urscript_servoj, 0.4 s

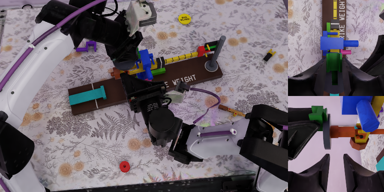R joints 62 101 38 62 48 89, 301 45 180, 97 24 0, 0 -2 -100, 25. L joints -30 107 106 -54 34 38, 359 20 223, 15 -72 -68, -98 -20 0, 24. Camera -47 19 813, 42 -2 -91, -7 -100 -1
servoj([1.0843, 1.7704, 0.6663, 1.0880, 0.8412, 1.5592]) # right
rq_move(180) # right
servoj([-0.5176, 1.8696, 1.8540, -0.9491, 0.5876, 0.6666]) # left
rq_move(183) # left

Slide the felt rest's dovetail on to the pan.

servoj([1.0995, 1.7282, 0.6504, 1.0796, 0.8583, 1.5584]) # right
rq_move(178) # right
servoj([-0.5046, 1.8346, 1.8085, -0.9463, 0.5833, 0.6800]) # left
rq_move(255) # left
